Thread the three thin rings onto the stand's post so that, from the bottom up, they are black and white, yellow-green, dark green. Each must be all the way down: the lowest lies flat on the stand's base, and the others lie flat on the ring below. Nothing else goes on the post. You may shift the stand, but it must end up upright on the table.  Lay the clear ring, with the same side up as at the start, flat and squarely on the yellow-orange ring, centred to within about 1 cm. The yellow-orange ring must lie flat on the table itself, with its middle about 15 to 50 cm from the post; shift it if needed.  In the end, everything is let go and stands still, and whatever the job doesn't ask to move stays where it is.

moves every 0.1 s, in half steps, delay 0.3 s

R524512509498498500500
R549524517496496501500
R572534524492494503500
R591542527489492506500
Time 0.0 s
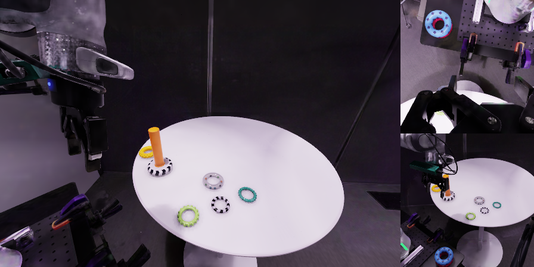C529 R439553310486596475419503559084e357449260

R601542528485492506500
R609544528483490507500
R611544528481488507500
R609544528481488507500
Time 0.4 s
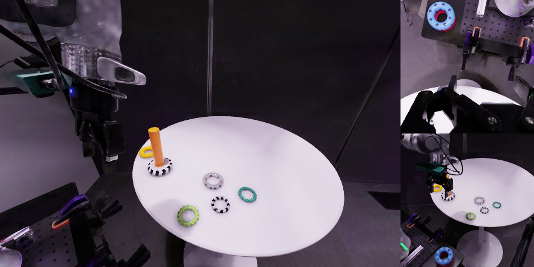C529 R445557313486596474418503557084e365446266

R609544528481488507500
R609544528481486507500
R609542528481486507500
R609542528479484507500
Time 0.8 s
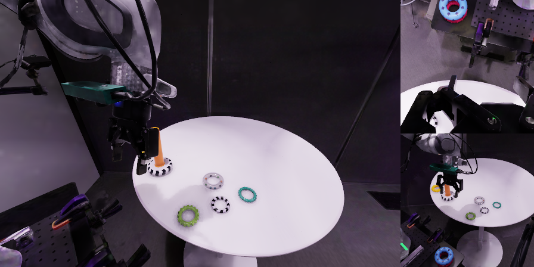C529 R457564318484593466415504552084e382443280

R607542527479484507500
R605540525477484509500
R603538525477486509500
R603538527475486510500
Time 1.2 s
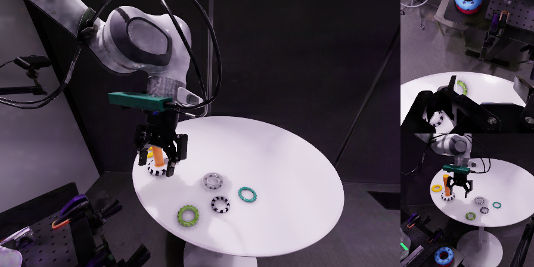C529 R471570322483589459412505546084e398445293

R601538528477486509500
R601540528477486509500
R601540528477486509500
R599540526477486509500
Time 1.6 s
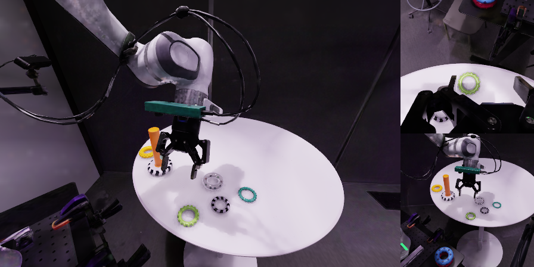C529 R484577325482585450409504540084e412453305

R599542526479488509500
R599546526479488509500
R599546524481488509500
R577530515484492504500
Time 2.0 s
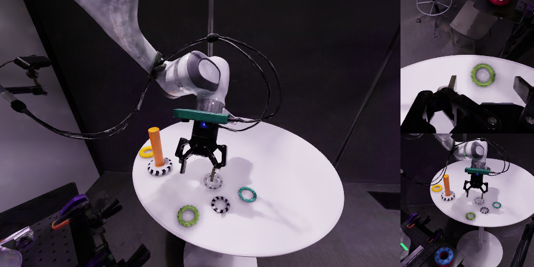C529 R496584329481579442406502534084e424464314

R570530510486494504500
R561526505488494502500
R559524503490494501500
R553522502490496501500
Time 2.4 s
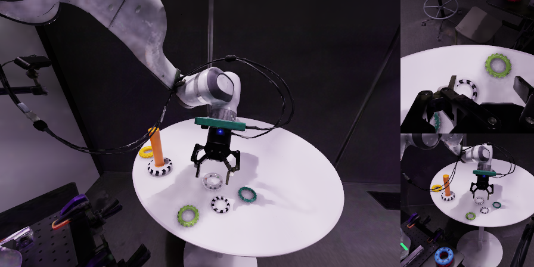C529 R506592333480575437405500530084e433477322

R542522498492496501500
R533518493492496501500
R525516490494496501500
R521510489494498501500
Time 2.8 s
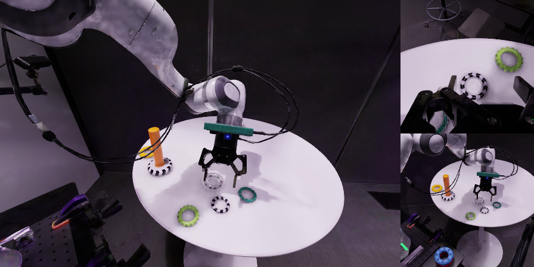C529 R512597334480573434404500529084e437486325

R518508487494498501500
R521508489
R519508489
R519504489
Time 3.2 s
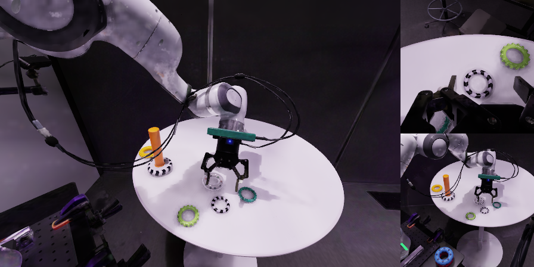C529 R513601334480572433404500528084e439490326

R517500491
R517496493
R517494493
R517492493
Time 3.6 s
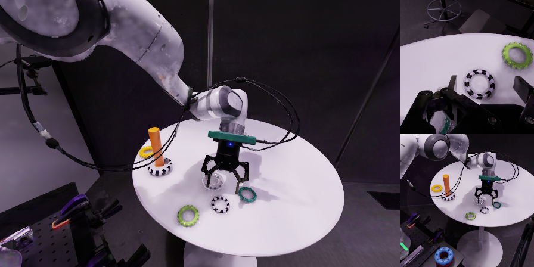C529 R513603333480571433404499528084e440491326

R513494494
R509496495
R504500497
hold
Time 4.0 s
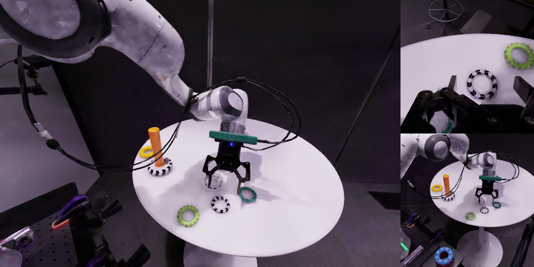C529 R515602333481571432404500528084e440492326

hold
hold
hold
hold
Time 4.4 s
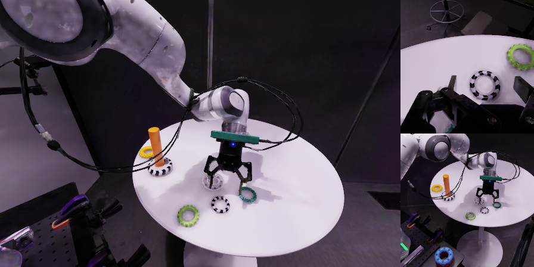C529 R516602332481570432404500527084e441493326

R491510495
R484524488
R482536486
R482544485
R484544488
R489534492
R493528495
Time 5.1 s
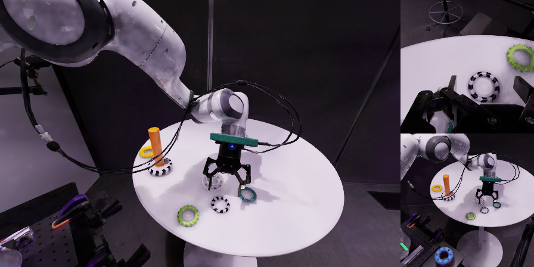C529 R515604331480570431404499527084e441494326

R495524497503502493500
R495524497503502493500
R495526497503502493500
R495528497503502493500
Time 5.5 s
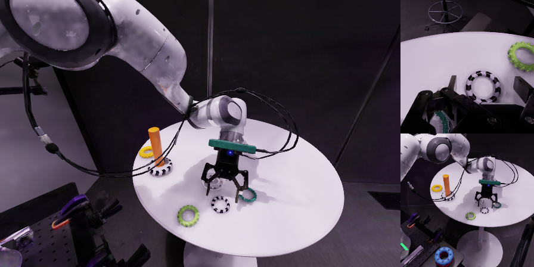C529 R513609330480569431404498526084e441495327

R495526497501502494500
R495520497501502494500
R497516496501502494500
R498512498503502493500
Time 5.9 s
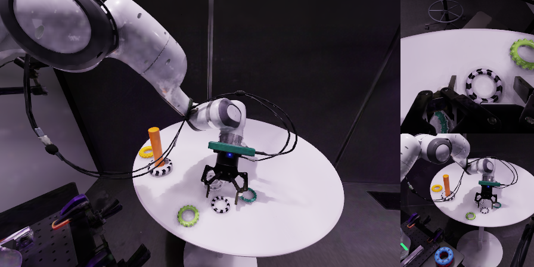C529 R513611330480569431403498526084e442496327

R498510500503502493500
R498508500503502493500
R498508498503502493500
R495506497
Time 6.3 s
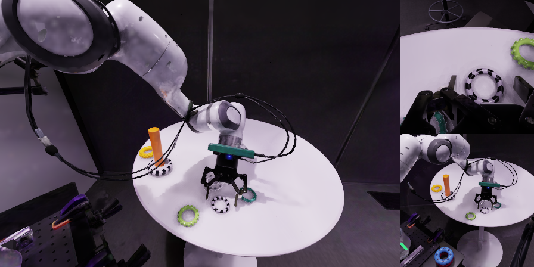C529 R513612330480569430403498526084e442497327

R495502497
R495496497
R496492499
R496490501
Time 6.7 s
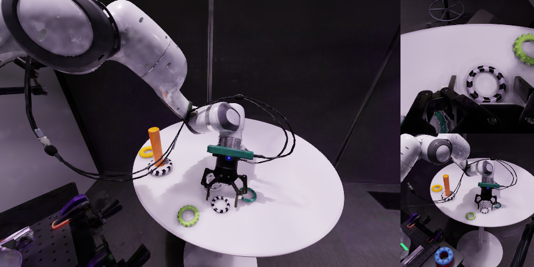C529 R513614330481570431404500526084e442497327

R498490500
R498494500
hold
hold
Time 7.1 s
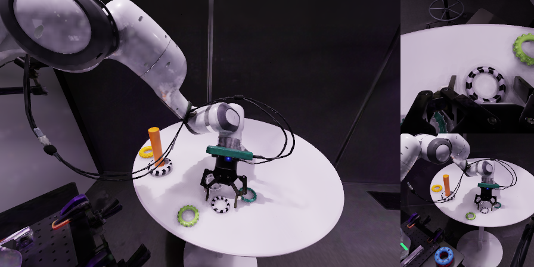C529 R513614330481570431404501527084e442496327

R498504502
hold
hold
hold
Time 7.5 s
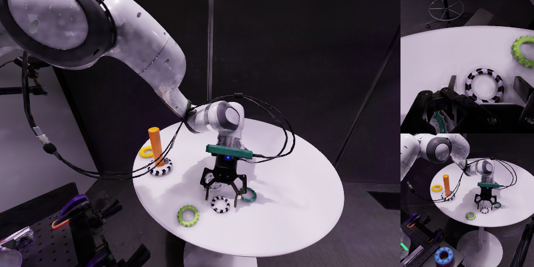C529 R513613329481571432404501527084e441495327

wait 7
R502502500500500500460
R502502500500500500460
R502500500500500500460
R502500500500500500460
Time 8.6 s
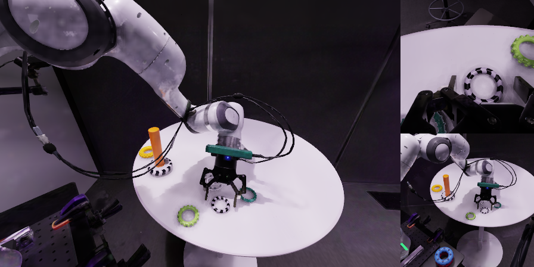C529 R512613330481571432404500527083e441495327

R502502500500500500460
R502500500500500500460
R502484500500500500460
R500466502
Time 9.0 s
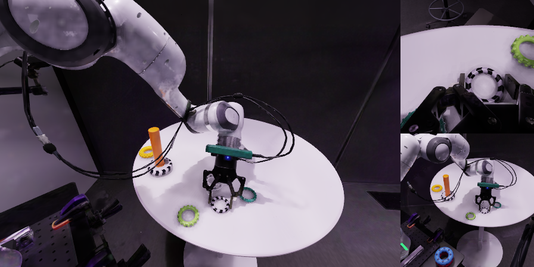C529 R512613330482571432404501527060e441495327

R486434512
R469404523
R439382539
R413372551
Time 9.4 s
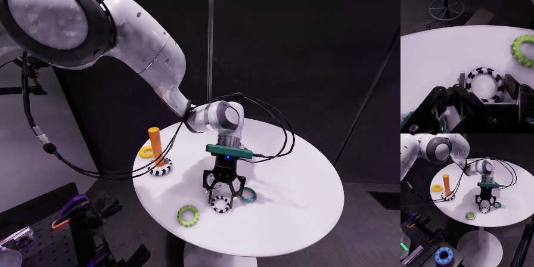C529 R513612330482571432404501527060e441494327

R393374558
R383380558
R381384556
R382386552499504504490
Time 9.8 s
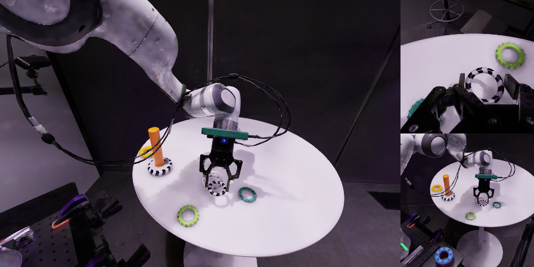C529 R508599337483571432403502526060e436486327

R386386549501506506490
R388386549503506506490
R387390553503506508490
R383392556503506508490
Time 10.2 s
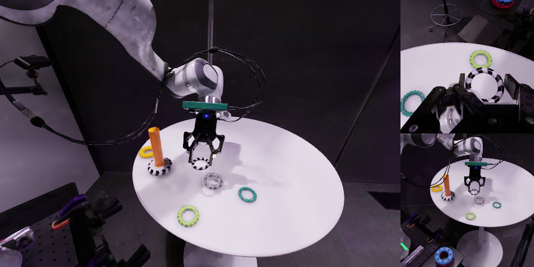C529 R495582347485570430403503524060e427475327

R387412553503506506490
R392430550503506506490
R398446547503506506490
R421466530503506508490
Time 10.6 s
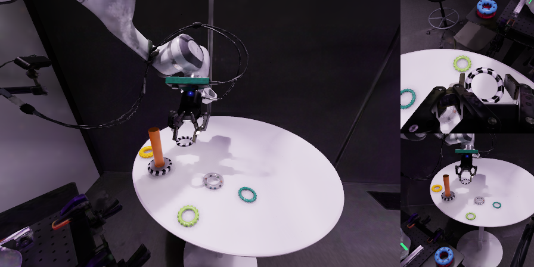C529 R482566356485570430403503524060e419468326

R422472532503508508490
R416476537503508508490
R411474541501508508490
R411482543501506508490
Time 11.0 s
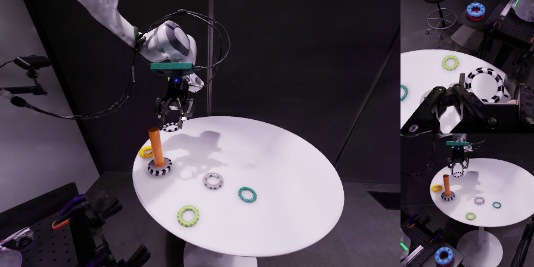C529 R472558364486570430403504524060e414465326

R419488542503504508490
R431496536503506508490
R447496524503506508490
R459504512501506508490
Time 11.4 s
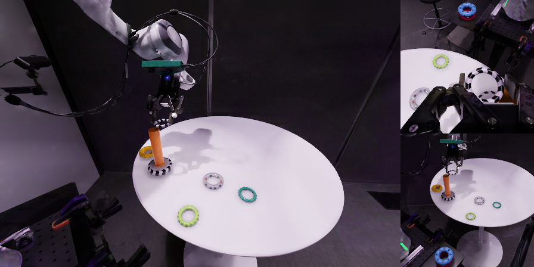C529 R463557370485570430403504525060e412464327

R469510507501506508490
R470518504501506508490
R471522506501506508490
R471526508501506508490
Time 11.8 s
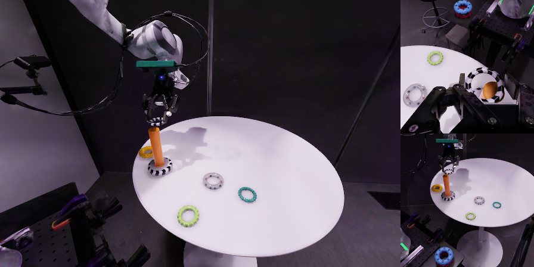C529 R458557373486571431403504524060e410464328

R473528510503506508490
R473530510503506508490
R475524510505506507490
R475518510505506507490
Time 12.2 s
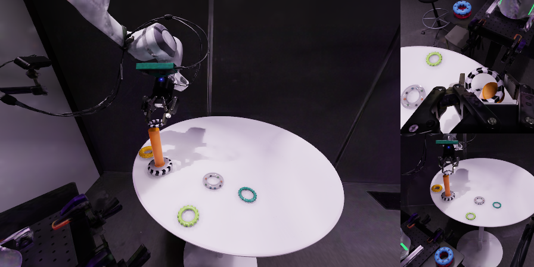C529 R457559373485570430403504524060e411465328

R475512510505506505490
R475508510503506506490
R475508510503506506490
R475506508503506508490
